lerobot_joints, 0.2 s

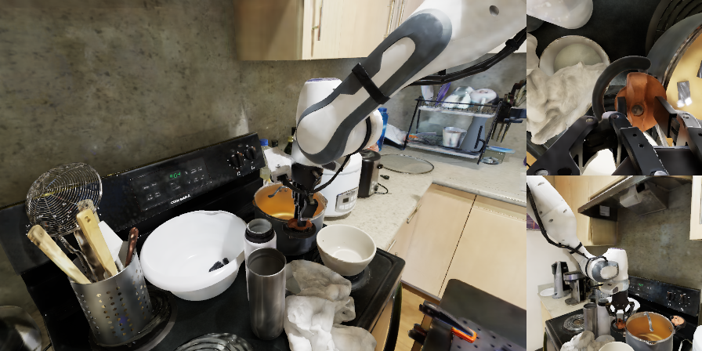R joints 6 4 -10 -136 4 145 120, 522 -27 154, 5 8 -100, 78 -62 -1, 28. Camera 205 443 542, 62 -66 -42, -73 -68 -2
{"j1.pos": 5.9, "j2.pos": 4.0, "j3.pos": -9.8, "j4.pos": -136.0, "j5.pos": 4.3, "j6.pos": 145.2, "j7.pos": 119.7, "grip.pos": 35}

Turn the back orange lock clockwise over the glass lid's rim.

{"j1.pos": 5.7, "j2.pos": -0.4, "j3.pos": -10.2, "j4.pos": -135.0, "j5.pos": 3.0, "j6.pos": 139.9, "j7.pos": 119.5, "grip.pos": 35}
